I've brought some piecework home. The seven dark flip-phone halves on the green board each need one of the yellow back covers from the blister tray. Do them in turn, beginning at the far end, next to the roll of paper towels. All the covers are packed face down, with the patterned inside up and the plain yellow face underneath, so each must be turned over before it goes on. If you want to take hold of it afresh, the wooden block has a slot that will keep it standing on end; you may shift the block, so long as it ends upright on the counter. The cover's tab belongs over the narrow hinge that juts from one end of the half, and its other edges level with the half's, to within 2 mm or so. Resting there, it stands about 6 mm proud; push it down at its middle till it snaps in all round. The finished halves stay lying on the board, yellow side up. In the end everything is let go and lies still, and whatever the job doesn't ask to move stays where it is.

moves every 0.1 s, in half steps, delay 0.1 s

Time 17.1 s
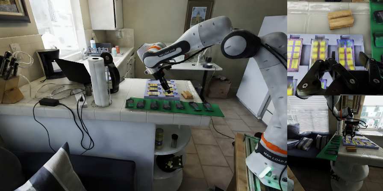C527 R545605471557582496492500400063e595518401

hold
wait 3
R500506497
R500514497
R500516497
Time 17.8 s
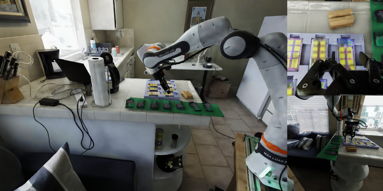C527 R545606472557582496492500400063e595518401

R500520497
R499522498
R499520498
R497518500
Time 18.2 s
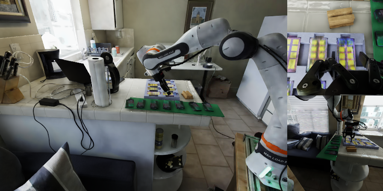C527 R546608471558582495492500400063e594519401

R497518500
R496514501
R498510501
R498508501
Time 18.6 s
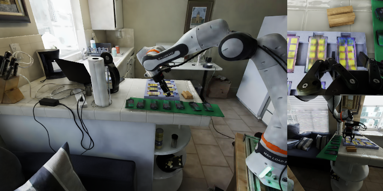C527 R545610471558581494492499400063e594520402

R498506501
R497506500
R497506500
R499506498
R500506497
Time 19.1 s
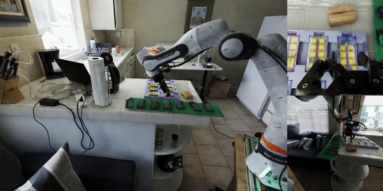C527 R545610472557582495492499400063e594520402

R502504496
R504502495
R502500496
R502496496
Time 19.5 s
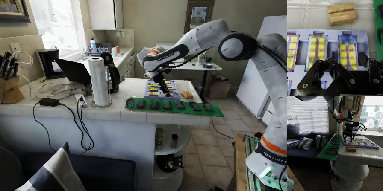C527 R545611472557582495492500400063e594520402

R502496496
R500494497
R500494497
R500496497
R500498497
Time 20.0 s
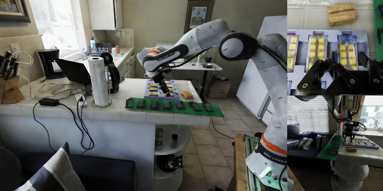C527 R545611472557582495491500400063e594520402

hold
hold
hold
hold
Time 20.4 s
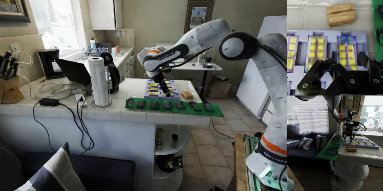C527 R545611471557582495491500400063e594520402

hold
R500500500500500500460
R500500500500500500460
R500500500500500500460
R500500500500500500460
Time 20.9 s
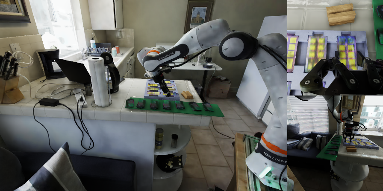C527 R545611471557582495491500400049e594520402

R500500500499500498460
R500500500499500498460
R500500500499500498460
hold
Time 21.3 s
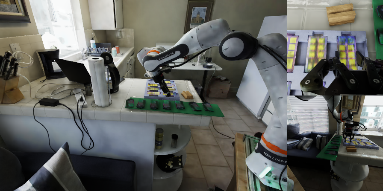C527 R545611471557582495491500400048e594520402

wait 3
R500482500
R500464500
R498448501501500504490
R497438502501498509490
R500434500501498522490
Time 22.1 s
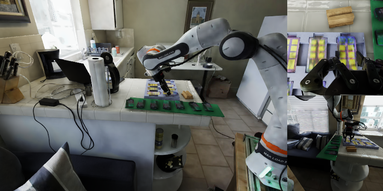C527 R545608471557582495491500400048e595518401

R504436499499496533490
R513438498497494544490
R523440498497492551490
R533442494497492554490
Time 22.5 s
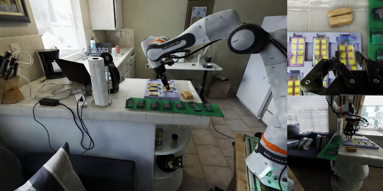C527 R543599472543590495490499400048e602511398

R539444489498492556490
R544450483500492554490
R548456481501492556490
R552464480501490556490
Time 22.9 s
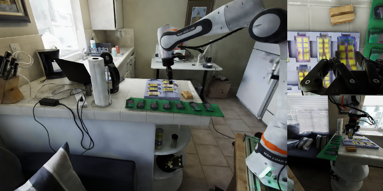C527 R547590474516598493492495400048e615500391

R556468482501490553490
R559474487501490553490
R561478488501492553490
R560482491501492553490
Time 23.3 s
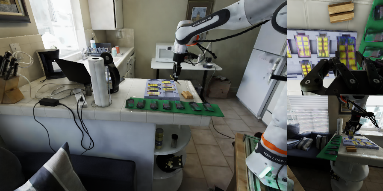C527 R553585473488599491496490401048e628493382

R561484493503492552490
R560488494503492552490
R560492494503494552490
R558498495503494552490
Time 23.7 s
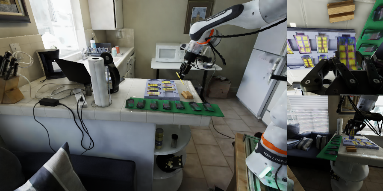C527 R561582473461591488500487401048e636491375

R558502498503494552490
R555510498503494552490
R551512495500492552490
R545516495498492548490
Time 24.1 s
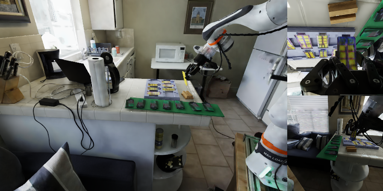C527 R569582474437576486504486401048e640490374

R538520498498492546490
R526530501500492534490
R516536501502492523490
R508536501502494513490
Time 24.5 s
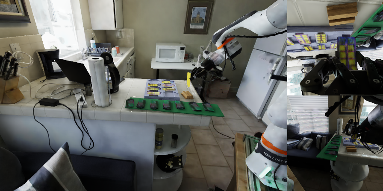C527 R575584474421560484508484402048e641491377

R502530499503494508490
R502526499504494505490
R503524498504494502490
R506524498
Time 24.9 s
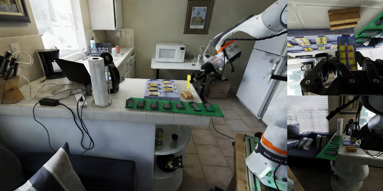C527 R576588474419557483510484402048e640491380

R506524498
R506518498
R504514499
R504510499
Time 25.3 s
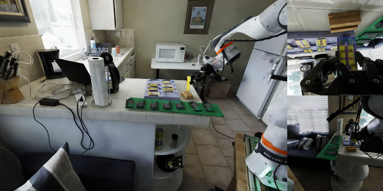C527 R576590474419557483510485402048e640492382

R504508499
R504508499
R504508499
R503506498
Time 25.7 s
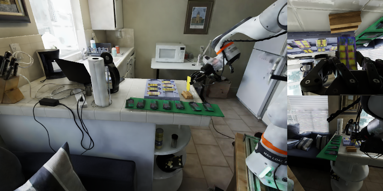C527 R576591474419557483511485402048e640492382

R500504497
hold
hold
hold
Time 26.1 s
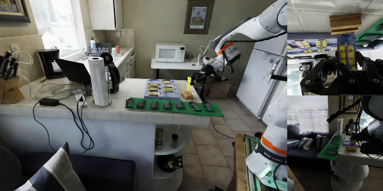C527 R577592474419556482512486402048e640492383

hold
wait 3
R502508499
R502518499
R502526499
